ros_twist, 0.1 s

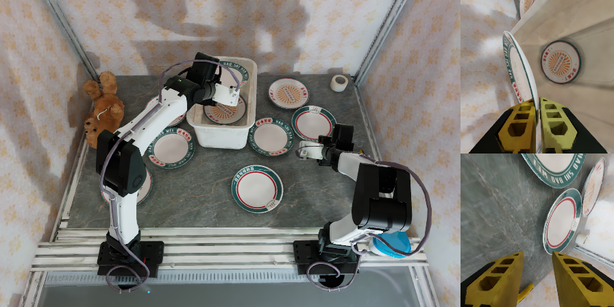R 358 -343 57, 64 -2 -77, 77 -3 64, 40. L 486 41 235, 68 -24 -69, -65 22 -72, 5. Camera -170 -5 946, 50 0 -87, -1 -100 0

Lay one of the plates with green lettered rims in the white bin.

right_twist: {linear: {x: 0.014, y: 0.002, z: -0.034}, angular: {x: 0.01, y: -0.02, z: -0.01}}
right_gripper: {position: 0.040}
left_twist: {linear: {x: 0.032, y: -0.002, z: -0.139}, angular: {x: 0.08, y: 0.18, z: 0.02}}
left_gripper: {position: 0.000}
